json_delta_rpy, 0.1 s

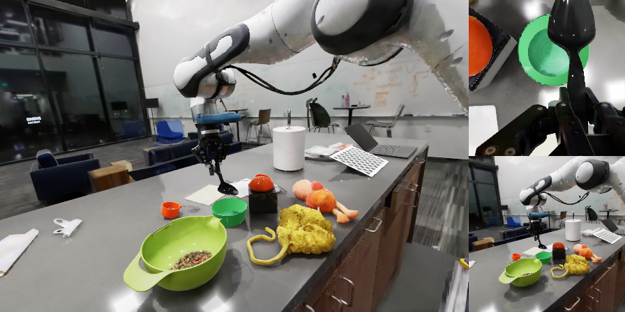R 661 31 159, -24 7 -97, 16 99 3, 21. Camera 106 410 382, 74 -62 -26, -66 -75 -6

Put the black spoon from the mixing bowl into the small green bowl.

{"arm": {"position": {"x": -0.4, "y": 0.1, "z": -1.4}, "grip": 0.00}}
